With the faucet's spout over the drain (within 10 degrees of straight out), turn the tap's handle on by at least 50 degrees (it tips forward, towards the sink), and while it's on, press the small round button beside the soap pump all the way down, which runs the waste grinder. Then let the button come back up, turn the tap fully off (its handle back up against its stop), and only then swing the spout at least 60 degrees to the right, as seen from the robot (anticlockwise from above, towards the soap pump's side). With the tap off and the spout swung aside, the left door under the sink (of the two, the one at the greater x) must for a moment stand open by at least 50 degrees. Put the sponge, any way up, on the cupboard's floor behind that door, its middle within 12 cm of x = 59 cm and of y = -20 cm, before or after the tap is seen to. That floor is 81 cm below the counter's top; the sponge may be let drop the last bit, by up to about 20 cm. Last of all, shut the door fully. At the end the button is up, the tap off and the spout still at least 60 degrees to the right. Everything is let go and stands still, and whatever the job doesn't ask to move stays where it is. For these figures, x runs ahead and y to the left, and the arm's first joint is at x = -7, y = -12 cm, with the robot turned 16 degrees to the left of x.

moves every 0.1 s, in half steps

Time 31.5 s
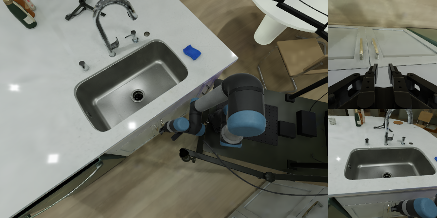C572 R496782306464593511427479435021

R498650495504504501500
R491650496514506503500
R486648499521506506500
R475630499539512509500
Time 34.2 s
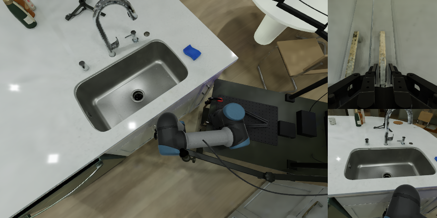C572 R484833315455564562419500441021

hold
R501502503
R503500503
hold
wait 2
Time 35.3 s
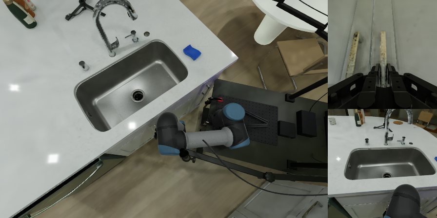C572 R484833315455565562419500441013

hold
hold
hold
R516498476503508499500
R531498450503516499500
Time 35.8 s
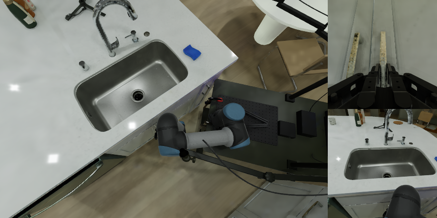C572 R485833313457564563417500444013

R543498424500526500500
R543498418500528500500
R540498415500528500500
R536498415500526500500
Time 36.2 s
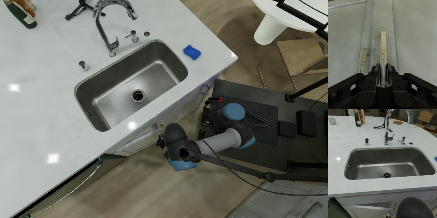C572 R492833300467564569410500457013

R531500417500524500500
R527500416500524500500
R524500413500526500500
R522500407500528500500
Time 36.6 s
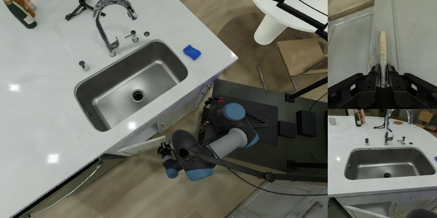C572 R497833283480564574403500474013

R517500403500528500500
R514500400500528500500
R510500399500528500500
R506500399498528499500
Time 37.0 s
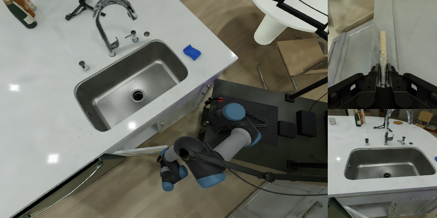C572 R499833265494564577400500492013

R499500399498528499500
R497500400500528500500
R490500399500528500500
R488500401500528500500
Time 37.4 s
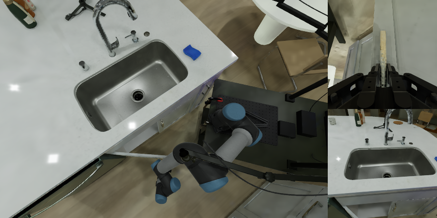C572 R498833250506564577400500508013

R483500403500528500500
R478500403499528502500
R474502404499528502500
R469502404500528500500
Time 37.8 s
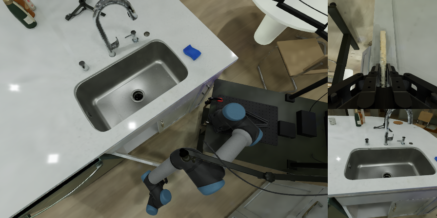C572 R493833230521564574404500528013

R464502406500528500500
R461502409500528500500
R461502418499526502500
R462502427500524500500
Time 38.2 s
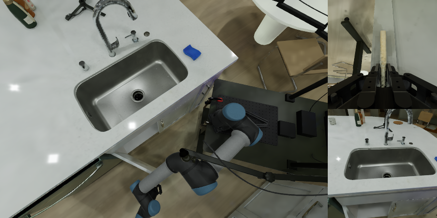C572 R486833214534564569410500544013

R471502448500518500500
R479502461500512500500
R490502483
R497502492
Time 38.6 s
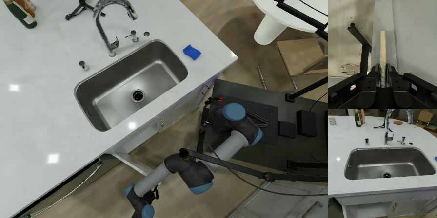C572 R482833208539564566413500550013

hold
hold
R501500498500500500540
R501498498500500500540
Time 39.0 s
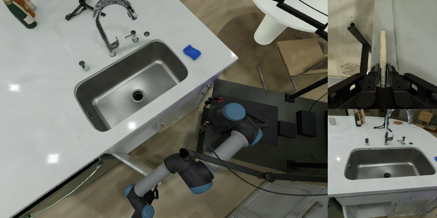C572 R482833208539564566413500550020

R497464490500500500540
R493428484500500500540
R490380483498502499540
R489358485496502500535
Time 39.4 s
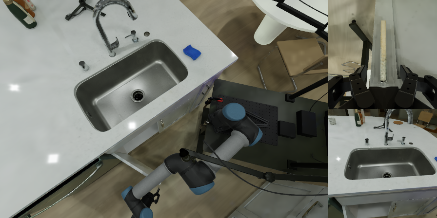C572 R481819207539564566414501550067

R485344494491504494524
R481344503487506489512
R480350529485510479500
R480352546484512476500
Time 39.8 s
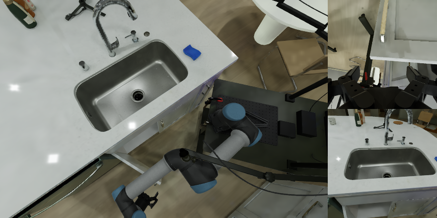C572 R479792209548564559417513554085

R480360567483514472500
R482366579482514469500
R484374590481514467500
R486380596483514467500
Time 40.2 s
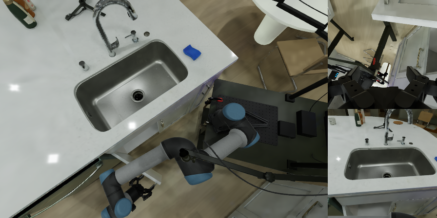C572 R475769224566559548427535558085

R487386603483514467500
R488390607482514469500
R488392611482514469500
R489396614483514472500
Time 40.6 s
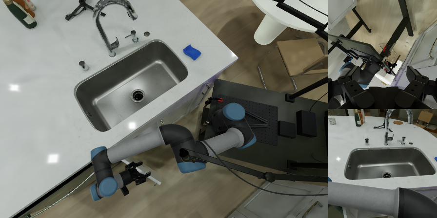C572 R473750244580548535441555559085

R490400619483512472500
R489402620482510474500
R491408621481508477500
R492410624482506480500
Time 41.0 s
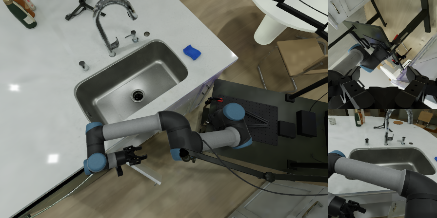C572 R471734266590537525456570556085

R492414628481504484500
R491418632482502486500
R494428635481498495500
R497436639482496497500
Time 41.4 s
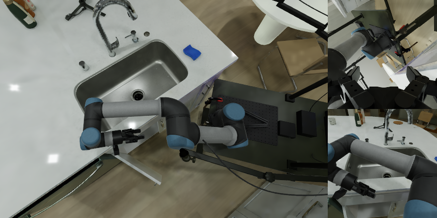C572 R470720290592532521462580547085

R508446643480490503500
R514454645481488505500
R529464645480482513500
R535470645481480516500
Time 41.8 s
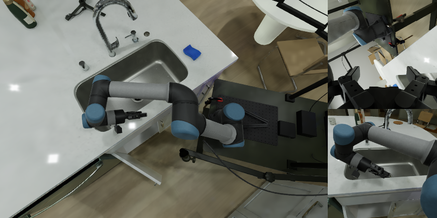C572 R473714317589539524455583533085

R547476643480476522500
R552480641482474523500
R564486637483470528500
R569490635484470530500
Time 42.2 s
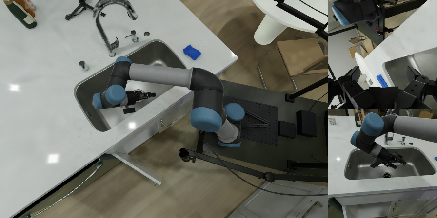C572 R483711343577554533439578514085

R574494633483468532500
R576496629485468533500
R580498624486466531500
R580500618487468532500
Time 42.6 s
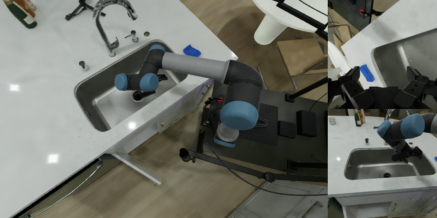C572 R497712366557572540424564492085

R581502611487468532500
R579504604489468532500
R579504600490468530500
R578506596491470529500
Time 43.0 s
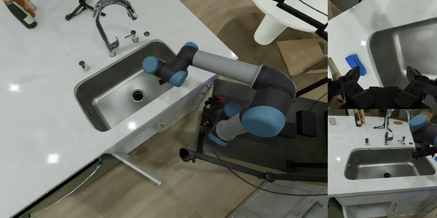C572 R511713386533584544417547472085

R580506592493470529500
R582508591495468530500
R585508590496468531500
R587510590496466531500
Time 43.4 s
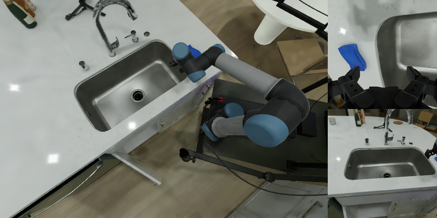C572 R527715403507589544417530453085

R588512587496466531500
R590514587498464533500
R594514584499466534500
R595514581503464536500
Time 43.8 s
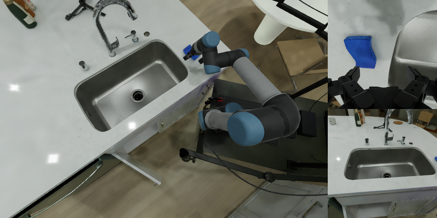C572 R543718419478589541425512435085

R591514570505468532500
R583512561505470530500
R560508543502478522500
R543506528502484516500
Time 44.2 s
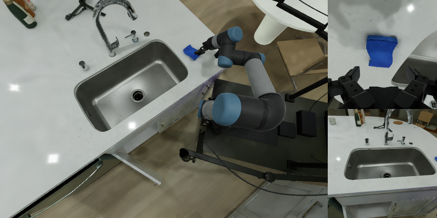C572 R557721429457582537436501423085

R519504512502494507500
R509500506
hold
hold
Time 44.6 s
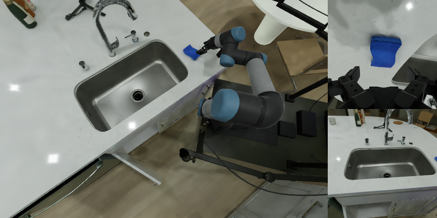C572 R559721430454581537437500422085

hold
R486524509
R474546518500504500500
R465564523
R465562523
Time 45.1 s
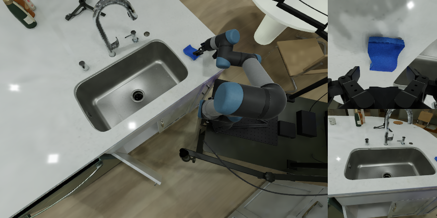C572 R555729433455581538436500423085

R467560524
R470556522
R476546518
R479540515
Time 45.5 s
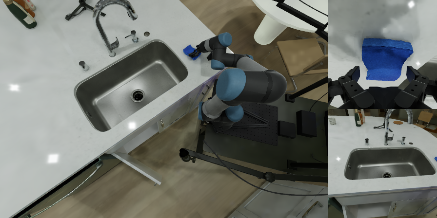C572 R550738437455581538436500423085

R488522508
R495510502
hold
hold
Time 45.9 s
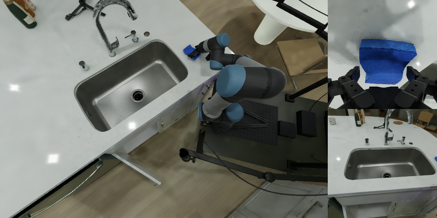C572 R548740438455581538436500423085

R498500499500500500460
R498500499500500500460
R500500500500500500460
R500500500500500500460
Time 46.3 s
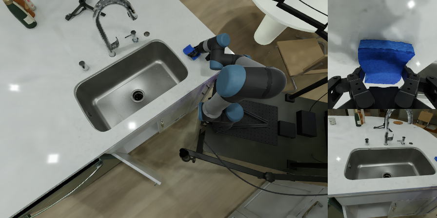C572 R548740438455581538436500423065

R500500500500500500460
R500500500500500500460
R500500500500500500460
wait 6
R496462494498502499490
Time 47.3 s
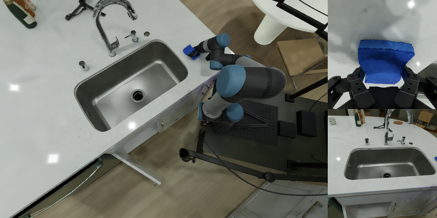C572 R548740438455581538436500423065

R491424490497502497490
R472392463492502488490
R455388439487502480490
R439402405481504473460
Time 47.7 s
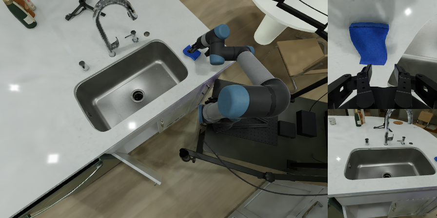C572 R543722430463587532435500424037

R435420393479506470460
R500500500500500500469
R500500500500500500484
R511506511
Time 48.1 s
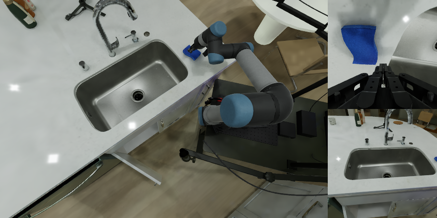C572 R539719424468590528434500425001

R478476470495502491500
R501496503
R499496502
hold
